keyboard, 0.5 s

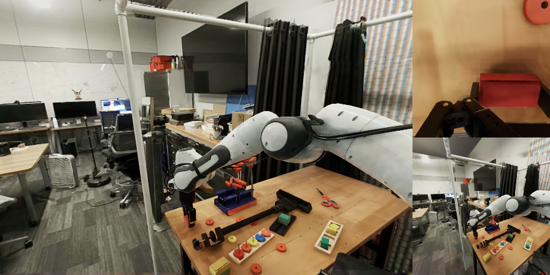R -94 588 799, 1 100 0, 40 -1 -92, 64. Camera 606, -1 24 97, 100 2 0

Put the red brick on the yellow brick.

> d31 r48 s62 e18 x40
